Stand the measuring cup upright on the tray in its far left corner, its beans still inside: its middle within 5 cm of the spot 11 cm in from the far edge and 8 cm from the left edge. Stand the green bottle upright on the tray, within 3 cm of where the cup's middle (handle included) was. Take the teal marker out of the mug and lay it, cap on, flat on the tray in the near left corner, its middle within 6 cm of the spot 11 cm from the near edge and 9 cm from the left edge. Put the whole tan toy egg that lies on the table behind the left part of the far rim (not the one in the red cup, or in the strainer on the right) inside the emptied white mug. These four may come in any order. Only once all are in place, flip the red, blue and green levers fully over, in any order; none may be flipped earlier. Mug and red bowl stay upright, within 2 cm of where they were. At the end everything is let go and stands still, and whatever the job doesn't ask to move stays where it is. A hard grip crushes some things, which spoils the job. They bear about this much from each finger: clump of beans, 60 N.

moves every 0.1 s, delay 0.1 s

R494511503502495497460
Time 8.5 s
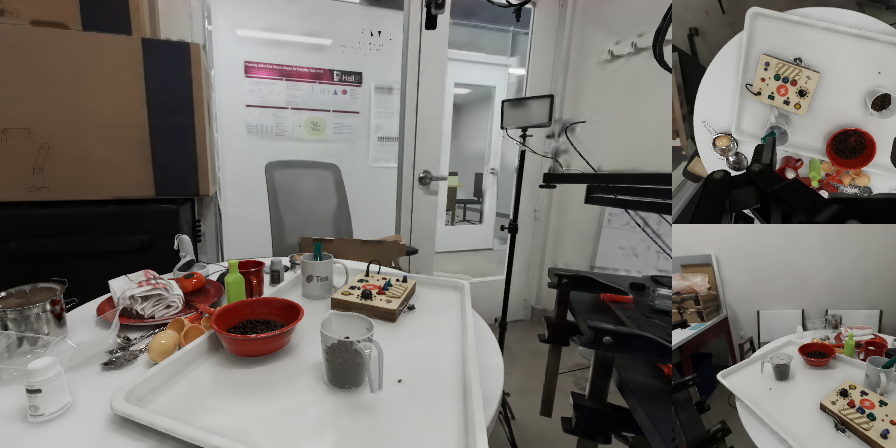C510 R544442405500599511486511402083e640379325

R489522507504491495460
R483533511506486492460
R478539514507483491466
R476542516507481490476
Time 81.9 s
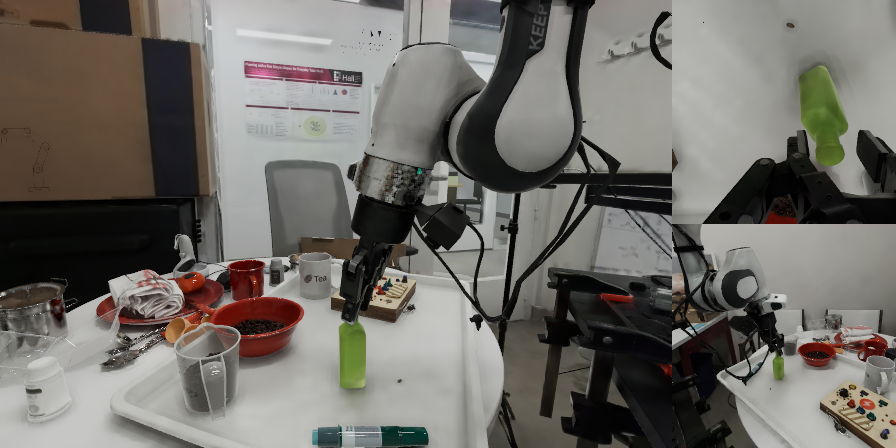C510 R509554358478597511456500410039e575398334

R502470512499500499500
R506468523498500498500
R510476536498499497500
R513484545498499496500
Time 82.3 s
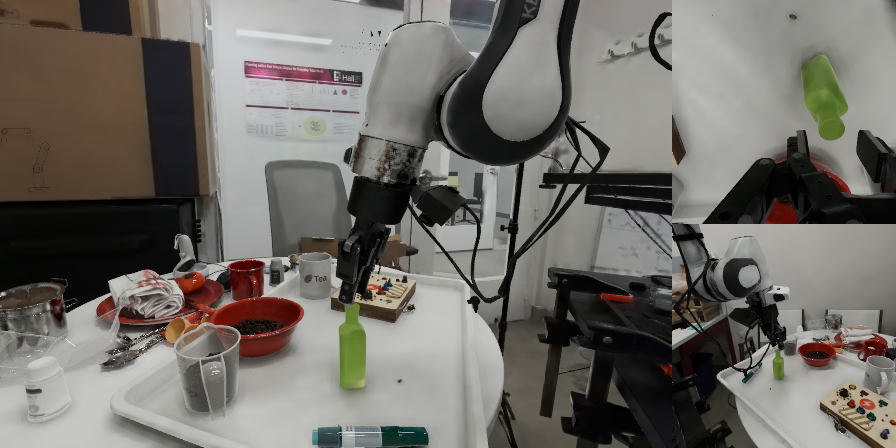C510 R508547361480597510455500411039e579395336

R513493547499498496500
R511499546499498496500
R509504544498498496500
R507506543498498496500
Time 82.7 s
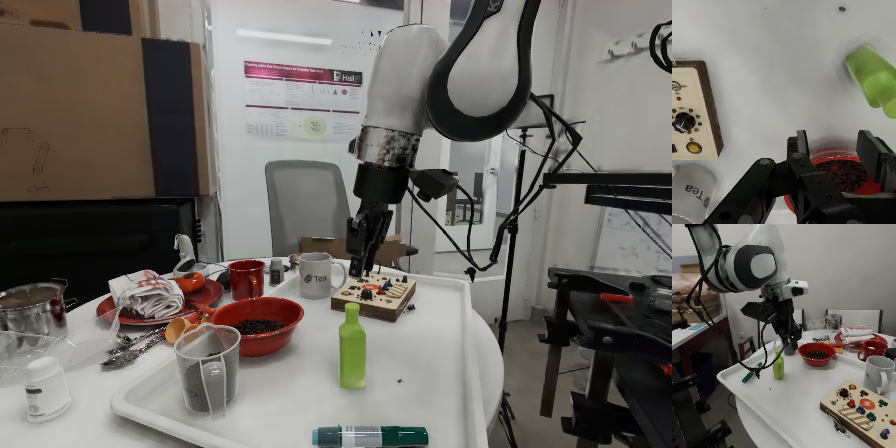C510 R512544375484598509454500411039e585392344

R506508544498498497500
R505511545498498497500
R504515545497498497500
R503517545497498496500
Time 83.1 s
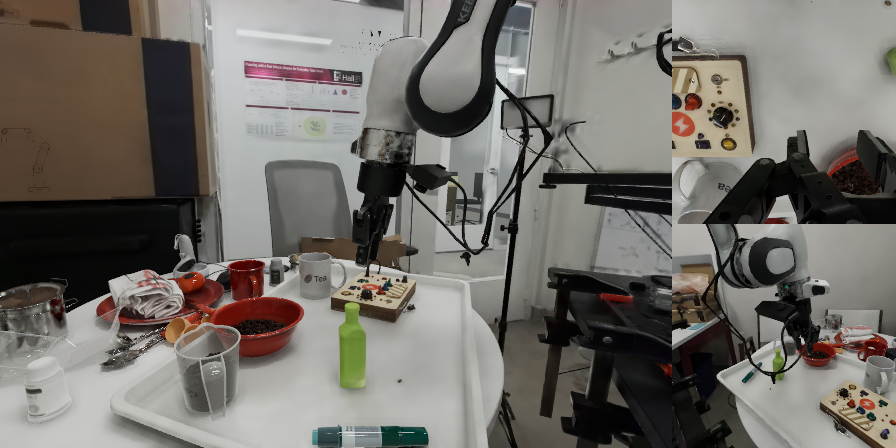C510 R516544390488599507455501411039e588393352

R503518545497498496500
R502518546497499496500
R502519546497499497500
R502519546498499497500
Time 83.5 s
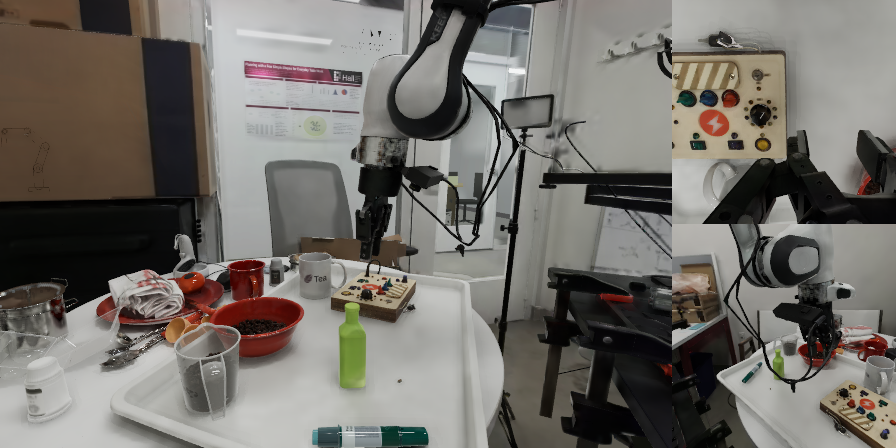C510 R518545402492600505455501411039e588396358

R502520546498498497500
R503521546497498496500
R501518534498498497500
R500518533498499498500
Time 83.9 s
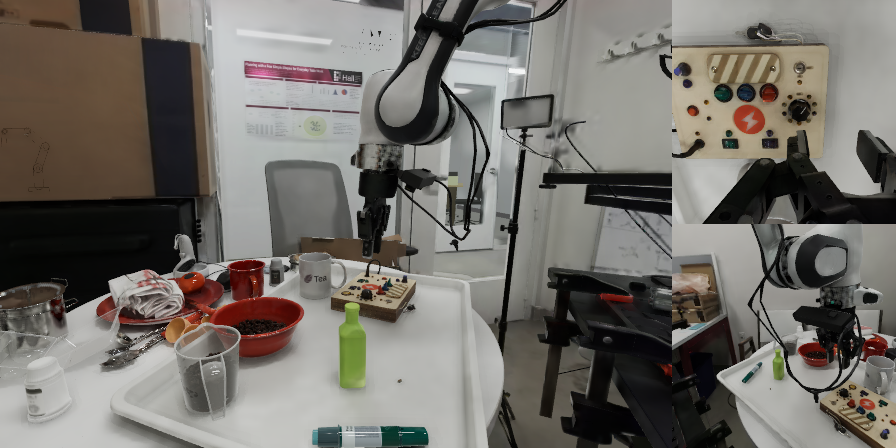C510 R521548414495600503455501411039e587400364

R500517530498499498500
R501517529
R500515523
R500515521499499499500
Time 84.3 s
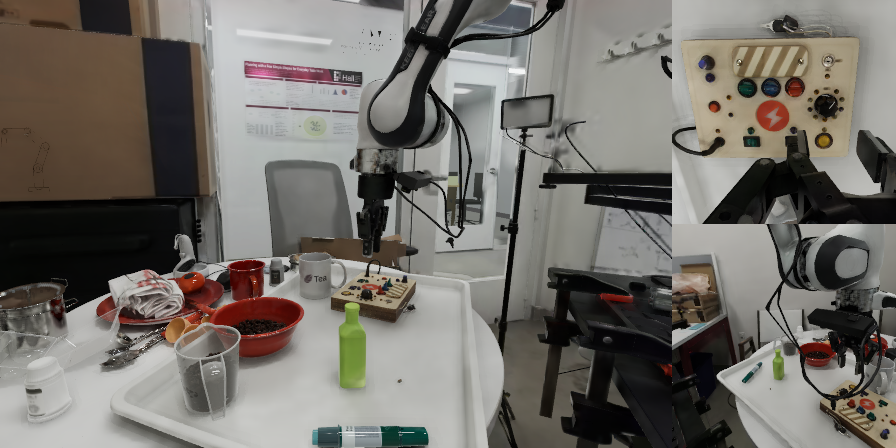C510 R522550423497600501455500411039e587403368

R500514518
R501514518499499498500
R501513517
R502513517
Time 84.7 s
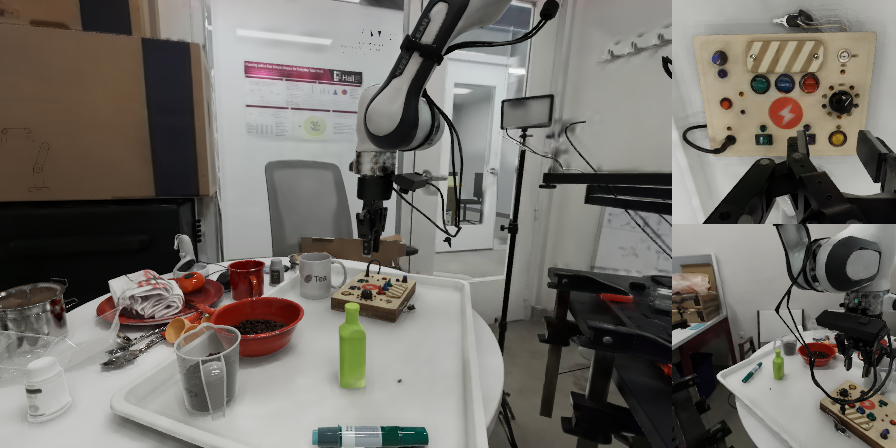C510 R522550426499600501455500411039e586405370

R502513517
R502514516
R502514515499498499500
R502513512
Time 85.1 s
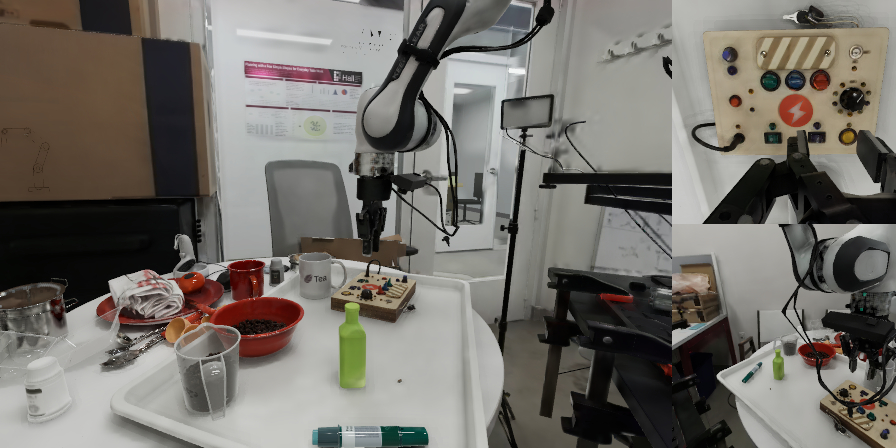C510 R522551429499600500455500411039e586406372

R501512510
R501511508
R501511506
R501511505
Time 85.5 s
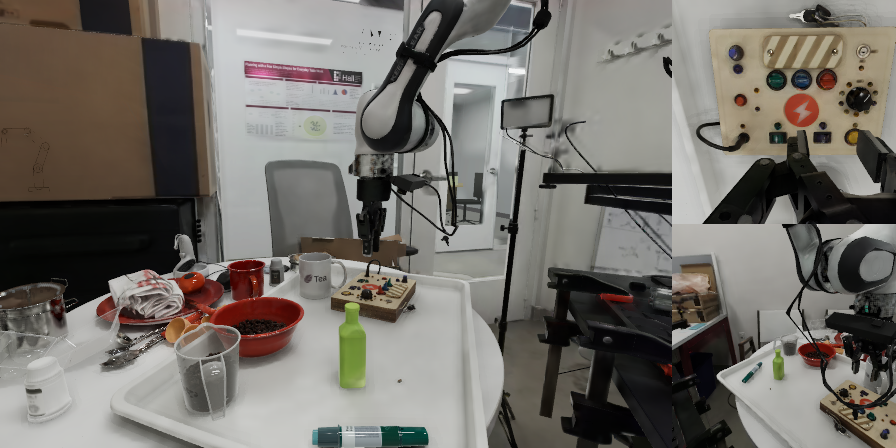C510 R522552430500600500455500411039e586407373

R501511505
R501509505
R500507505
R499504503
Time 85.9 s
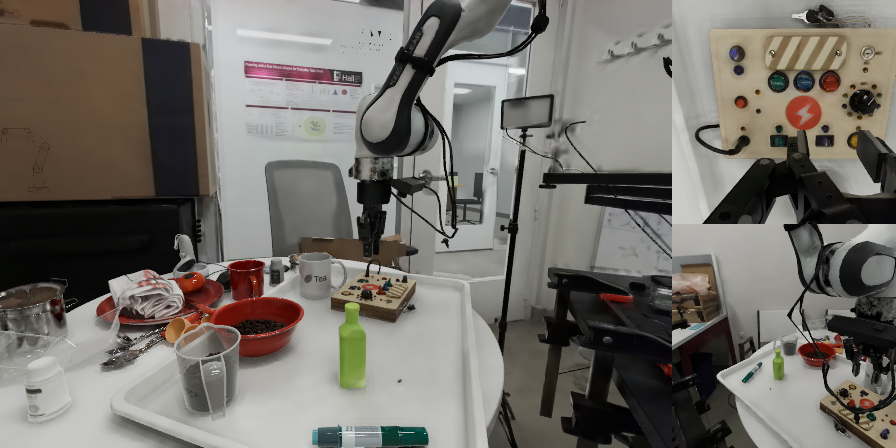C510 R523554431500600499456499410039e585409374

R499501502
hold
R499498500
R500498499
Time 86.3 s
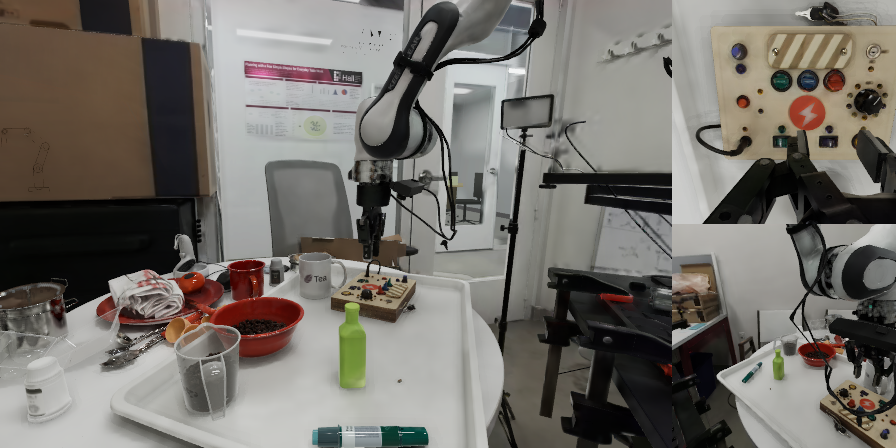C510 R522554432500600499456499410039e585410374

R500498499
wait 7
R500498499
R501499499
R501499499
R502499499
R502499499
R500511493501501500460
R497523488501501499460
R494536488500501499462
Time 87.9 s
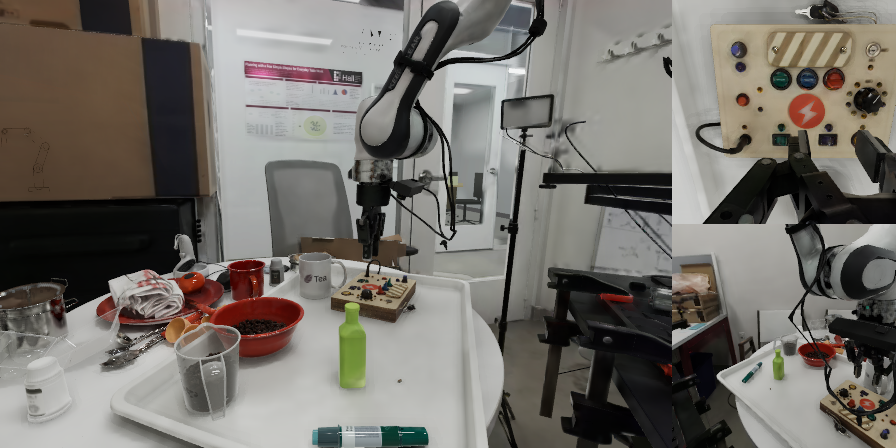C510 R522555431500600500457500410033e584410374

R492543491500502499471
R492539497500502500481
R494537503500502500490
R495533507
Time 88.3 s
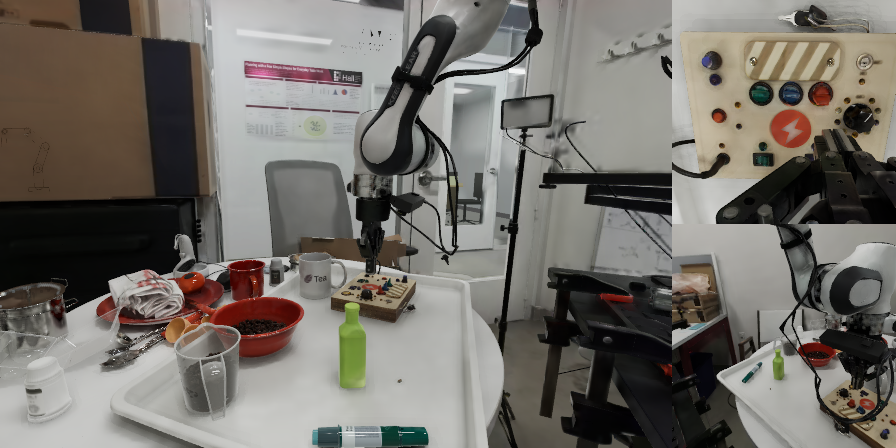C510 R522563427500600500457500410000e581413375

R494527508
R494520507
R495515505
R497511504
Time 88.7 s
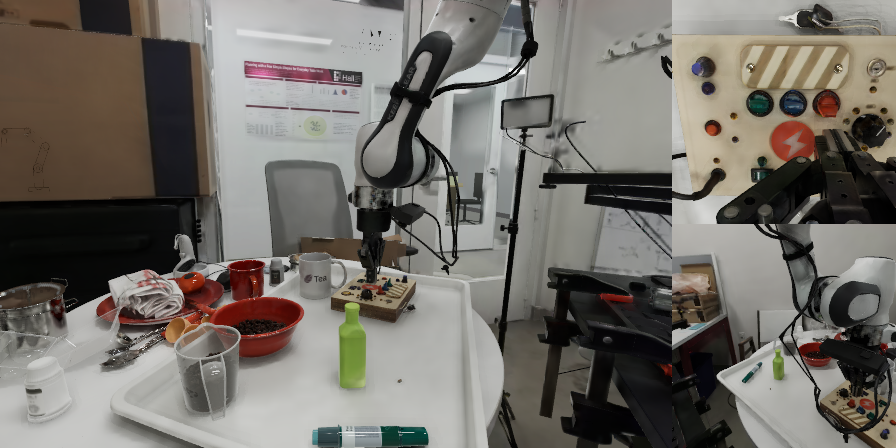C510 R523568427500600499457500410000e580417376

R499508503
R502507501
R504507499
R505507498
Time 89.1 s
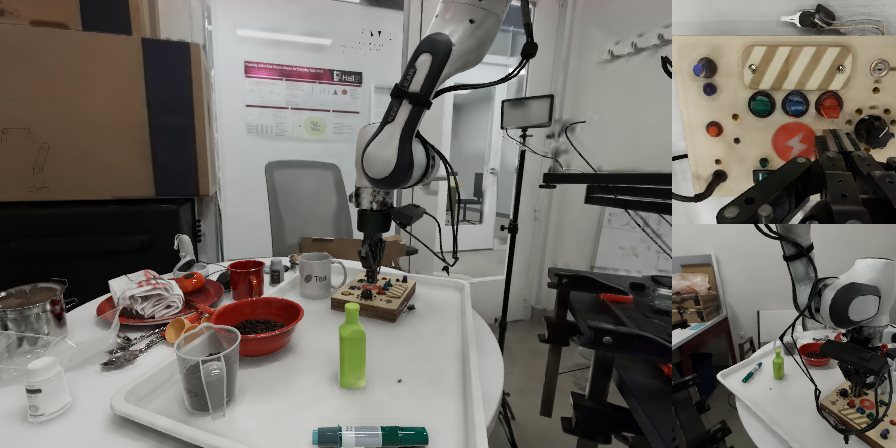C510 R523569427500600500457500410000e580417376

R506506497
R506505497
R506504497
R506503497
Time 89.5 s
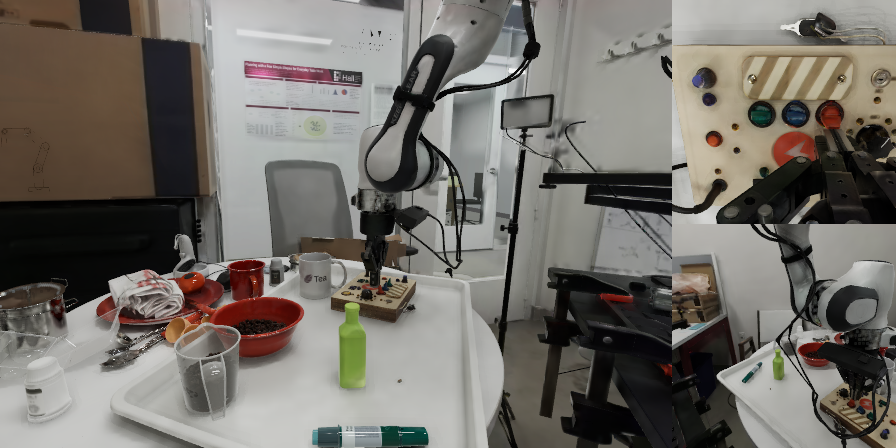C510 R525570427500600500456500410000e580417376

R507502497
R506501497
R505501498
R503500499
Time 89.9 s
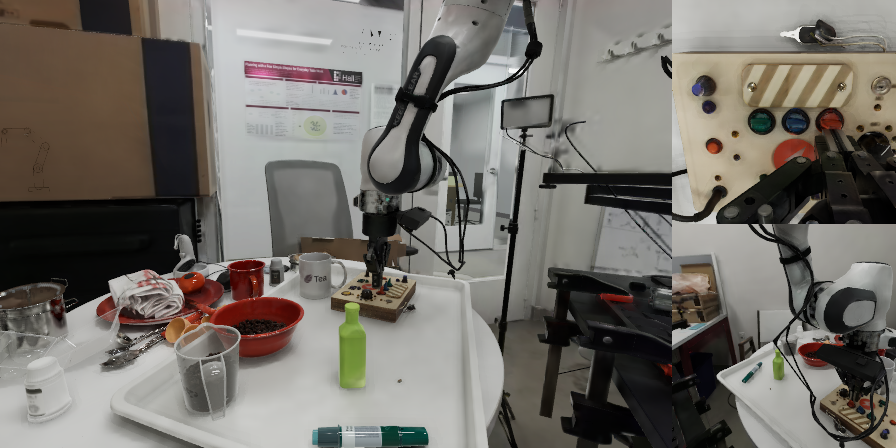C510 R526570426500600500456500410000e580417376

hold
hold
hold
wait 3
R500501498
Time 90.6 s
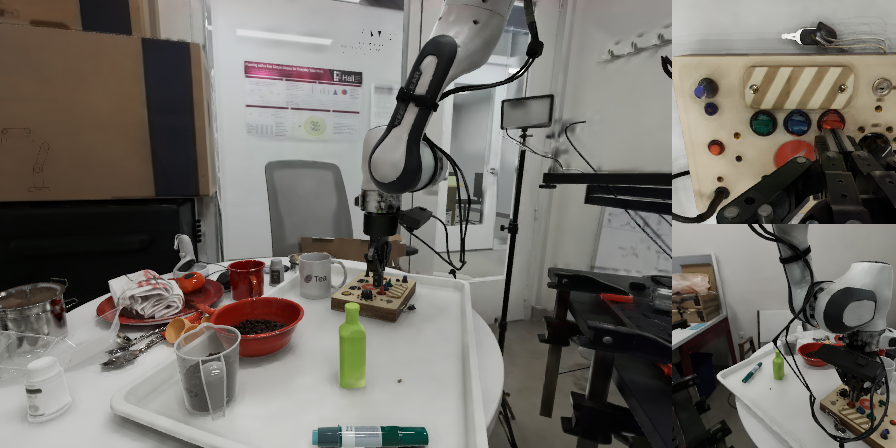C510 R526570426500600500456500410000e580417377

R500501498
R500501498
R500501498
R500501498
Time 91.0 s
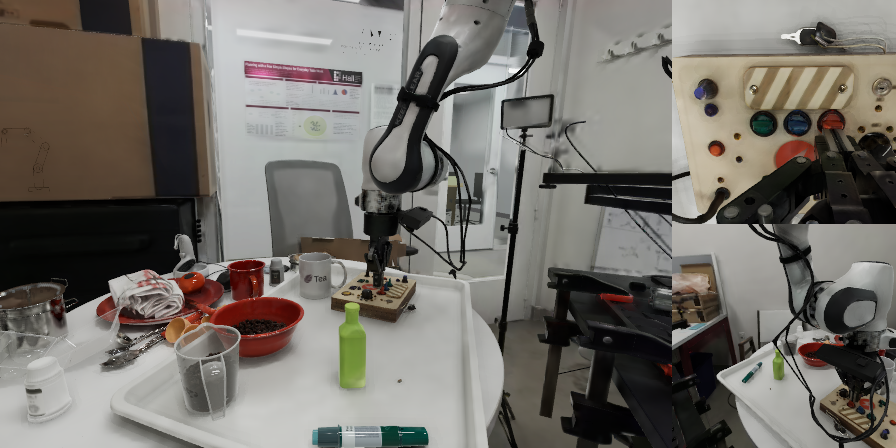C510 R526570426500600500455500410000e581417377

hold
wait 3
R500487501
R499473501
R505466502
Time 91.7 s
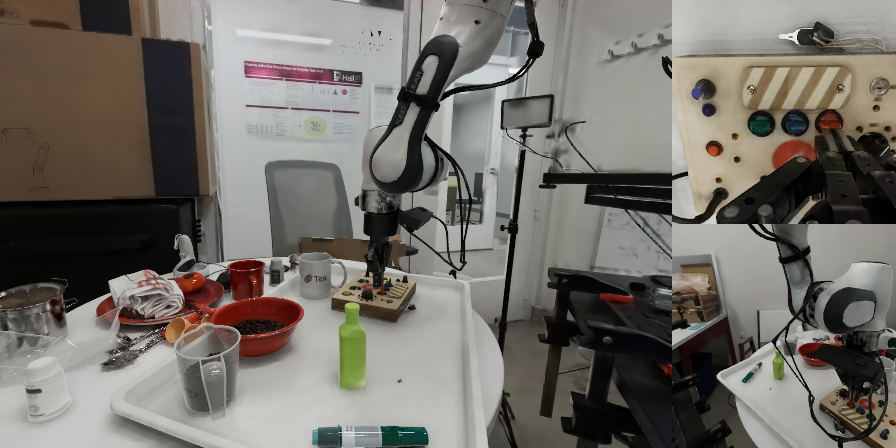C510 R526569426500600500456500410000e581415376

R512463504
R525473503
R536486502
R538501500
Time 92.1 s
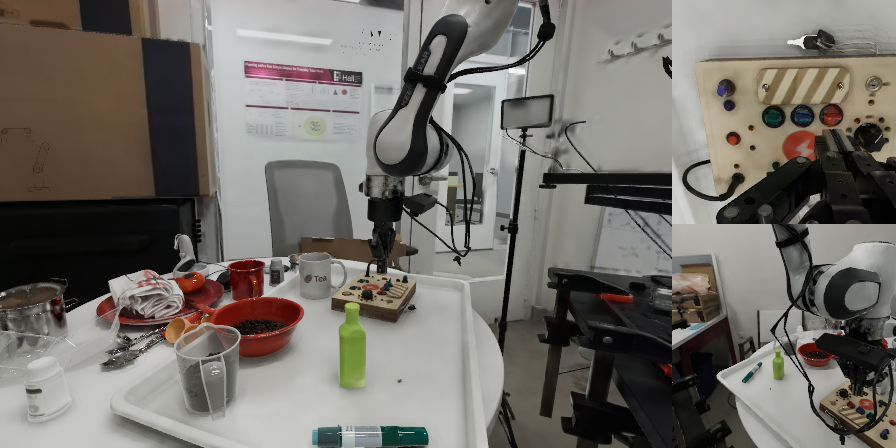C510 R530562427500600500454500411000e585410375

R535511500
R521521500501497501500
R510526501502497502500
R501526503502497502500
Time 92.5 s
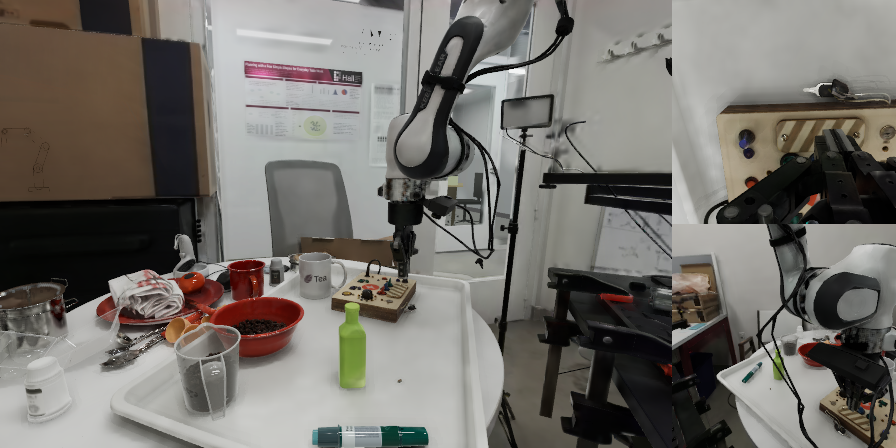C510 R541565425501600499453499411000e588409376

R496522506502497502500
R494517509502497501500
R492510512502498501500
R490507514502498501500
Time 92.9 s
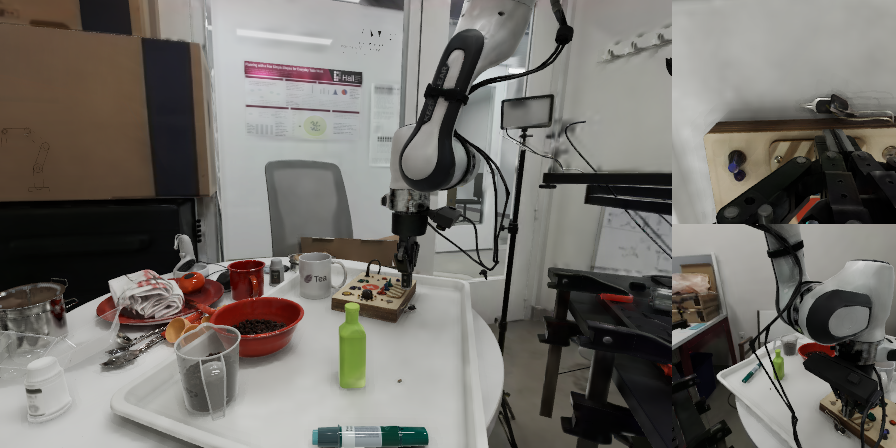C510 R542570423501600498454499411000e587411378

R487505516502498501500
R486504516502498501500
R484504516502498501500
R483504515
